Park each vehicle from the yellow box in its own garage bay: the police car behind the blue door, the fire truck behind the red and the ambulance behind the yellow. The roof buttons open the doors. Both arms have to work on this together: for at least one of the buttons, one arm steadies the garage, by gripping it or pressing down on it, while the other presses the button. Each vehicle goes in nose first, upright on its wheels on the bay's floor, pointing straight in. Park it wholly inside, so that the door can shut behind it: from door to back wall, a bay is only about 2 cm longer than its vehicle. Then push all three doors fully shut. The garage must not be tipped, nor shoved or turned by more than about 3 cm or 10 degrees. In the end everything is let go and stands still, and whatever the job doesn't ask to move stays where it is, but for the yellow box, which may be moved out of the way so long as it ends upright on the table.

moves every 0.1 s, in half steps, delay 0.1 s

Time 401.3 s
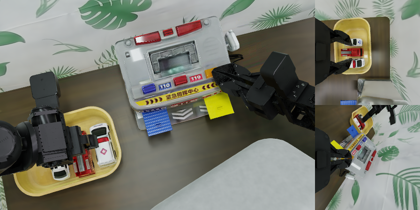C578 R528716313437562546560501580000e612683215 L452740274498600504597501523054e398629225

R453472495507500505500 L498512498
R438490483505498506500 L498502500
R426490482507498507500
R444492484503498508500
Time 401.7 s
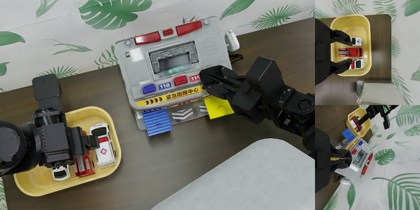C578 R519713311436559548560500580000e608685216 L452743274498600504597501523054e399630226

R463500490
R472504497504500504500e501502506
R477514496e508498501
R491526495
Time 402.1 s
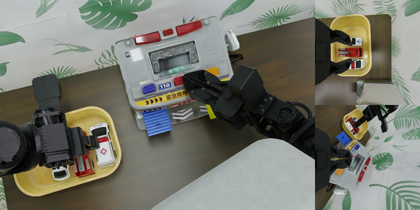C578 R511714309434556549560500580000e606686215 L452743274498600504597501523054e399630226

R500520498
R500508498
R504492498
R508482495
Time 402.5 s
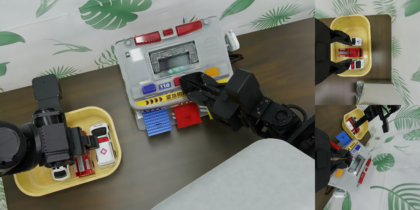C578 R511717308433556549559500581000e607685215 L452743274498600504597501523054e399630226

R508476497
R502476500
R502480500
R502480500
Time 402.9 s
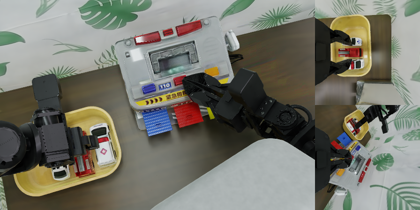C578 R512714307434557549559501580000e608685215 L452743274498600504597501523054e399630226

R502478502e506500513
R500478502e506502515
R503476506
R500478504
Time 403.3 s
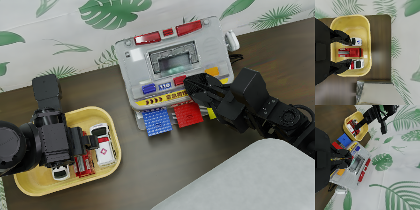C578 R513712307434557548559501581000e608685216 L452743274498600504597501523054e399630226

R500484504
R498488504
R498490504
R498490502
R498490502
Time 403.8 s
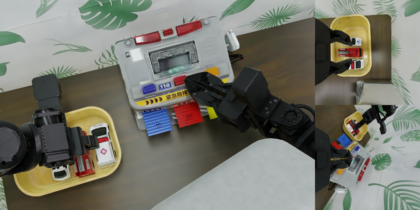C578 R513711307434557549559501580000e608685216 L452743274498600504597501523054e399630226

R498494502
hold
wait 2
R530496495502504502500 L500510498
R559494487502508504500 L502522498
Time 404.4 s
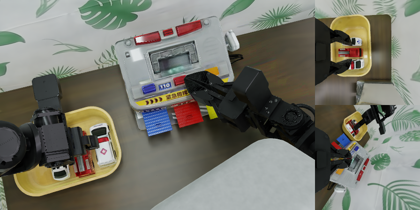C578 R513709307433555549560500580000e609684215 L451743274498600504597501524054e399631226

R555506484500506502500 L504520496
R556510482500508502500 L503518494
R566508481502508504500 L504518496
R580514475502510504500 L505520493
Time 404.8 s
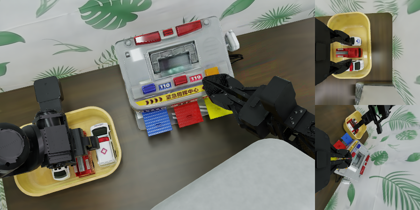C578 R523707305433551554563500578000e615676203 L451747274498600504597501524054e399632227

R557516484500508502500 L505514493
R556532478498508502500 L504506496
R560528475505510506500e520430445
R577544465503512506500e522420445
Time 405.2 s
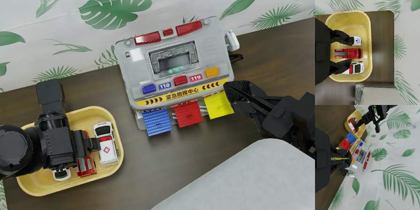C578 R534707303434545560567499574000e618665190 L452749273498600504597501524054e400633227

R551538474500506502500
R549544474500508502500
R549540474507508507500
R564562463505510506500e506468483
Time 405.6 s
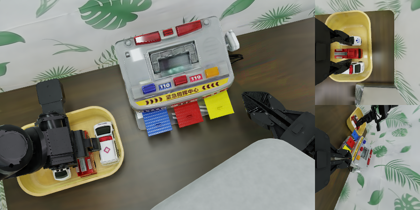C578 R544712299435538565571499571000e620655182 L452749273498600504597501524054e400633227

R545546473500508502500e518476500
R537548468500508504500
R536544466509510509500
R540558463503510506500
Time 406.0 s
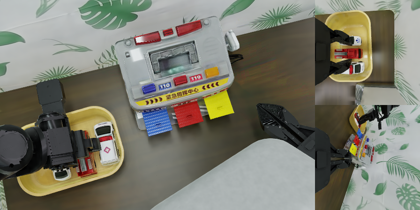C578 R553719294437532571575499566000e620652180 L452749273498600504597501524054e400633227

R516556464503512506500e492514505
R498550462507518507500e487524506
R471558453503516506500
R458548462500514504500
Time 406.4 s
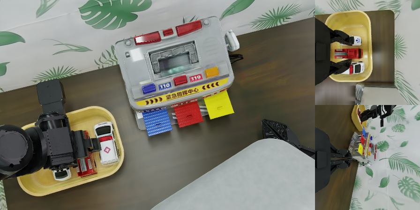C578 R556729287444526579581499558000e617655180 L452749273498600504597501524054e400633227

R459532472500514502500e478522502
R467526477500512502500e497518512
R476516483
R481514488498502500500
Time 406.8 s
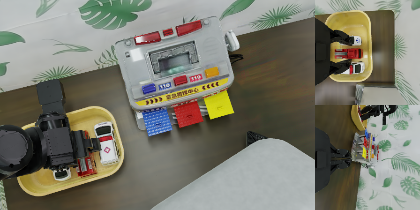C578 R549735282451524584586500551000e612659180 L452749273498600504597501524054e400633227

R485512490500506500500e510510515
R482514486e516512520
R480512486500500500500
R485510490500502500500
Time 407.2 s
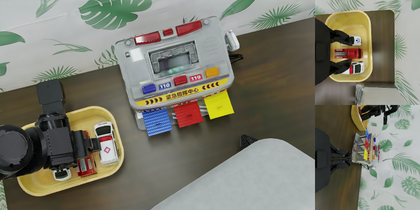C578 R547737280453524585588500548000e613661182 L452749273498600504597501524054e400633227

R487510491e508510513
R489508491500504500500e514510519
R487508489
R487508489500502502500
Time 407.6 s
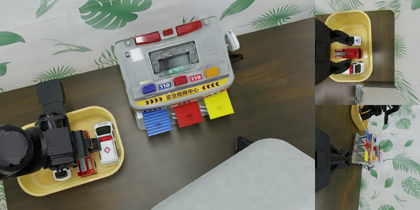C578 R545738279455523586589500546000e614663184 L452749273498600504597501524054e400633227

R493506495
R496504496e507502507
Re511500509
R498504496
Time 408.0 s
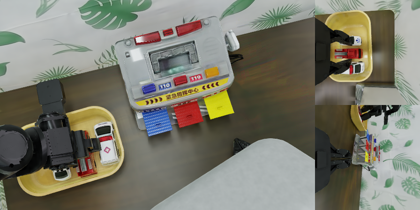C578 R544738279456522587589500545000e613664185 L452749273498600504597501524054e400633227

R500504496
R502504496
hold
hold
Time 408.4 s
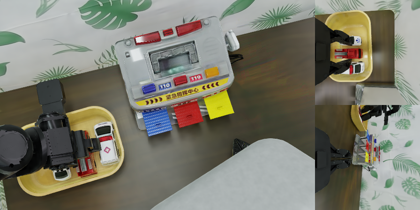C578 R543739278456523587589500545000e614664185 L452749273498600504597501524054e400633227

hold
hold
L500500500500500500476
L500500500500500500476
L500500500500500500481
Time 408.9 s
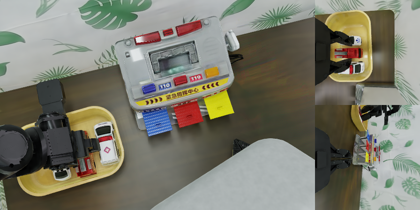C578 R543739278456523587589500545000e614664185 L452749273498600504597501524046e400633227

L500500500500500500489
L500500500500500500489
L500500500500500500489
L500478500
L500454500
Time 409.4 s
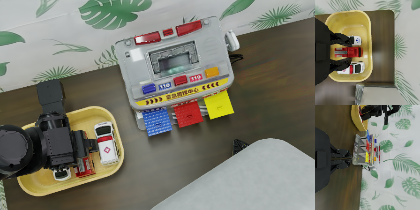C578 R543739278456523587589500545000e614664185 L452748273498600503597501523042e400632227

L498430504
L498420504
L499428506
L501442506
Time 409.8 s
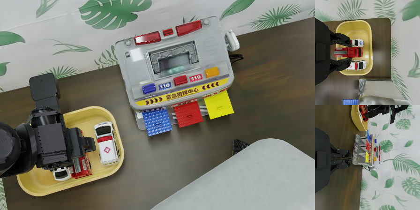C578 R543739278456523587589500545000e614664185 L452736272498600503597501523042e397628223

L500468504
L500488504
Le499508494
Le499508494
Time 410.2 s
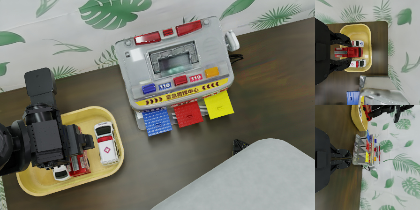C578 R543739278456523587589500545000e614664185 L452730273498600504597501523042e397626222

hold
L496500500
hold
hold
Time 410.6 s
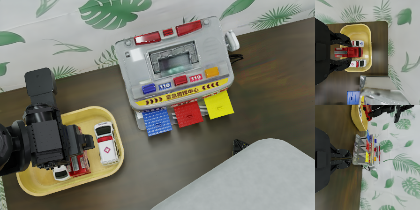C578 R543739278456523587589500545000e614664185 L452730273498600504597501523042e397626221

hold
hold
R473502489498498500540
R447504478498498500540
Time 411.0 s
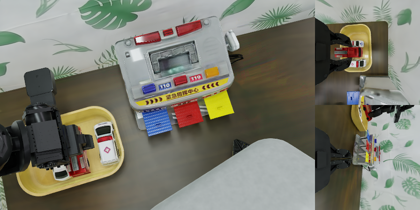C578 R543739278456523587589500545003e613664185 L452730273498600504597501523042e397627221

R430500472500496500540 L518500496500496500490
R429502474500496500540e485518506 L538500494500492500490
R435504475500498500529e491520513 L553500488
R431500474500496500519 L563498487498494498490
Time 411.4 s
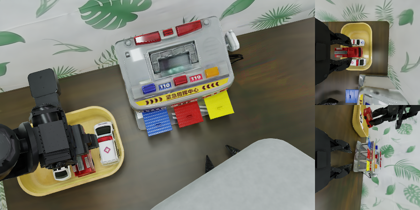C578 R531740272455524586588500547052e609666184 L456730273497600504596502527042e397628223

R430502472500496500508 L573498486498490498490
R433502475 L577498483500492498490
R435506475498498500500e486526518 L576500481500492498490
R458502487e510524531 L549500488e515522523
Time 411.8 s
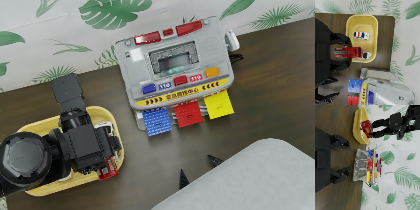C578 R518741266453525585588500548065e605669184 L468730271497600503594502535042e400631229

R479496496e517518530 L523500493e507512507
R494496505e517512524 Le500502500
R495496507e515512525 Le500500500
R495494507e515512526 Le500500500
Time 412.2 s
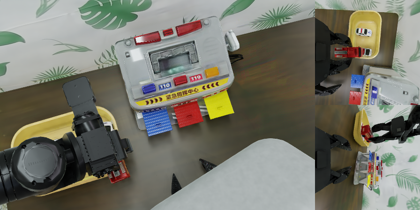C578 R515741264453526584587501549065e607672189 L472730269498600503593501536042e402634232

R467498492 L532498494500494500490
R471500491e494516519 L532498494e512510521
R485502494e509516527 L521498492e507504511
Re520512534 Le500498500
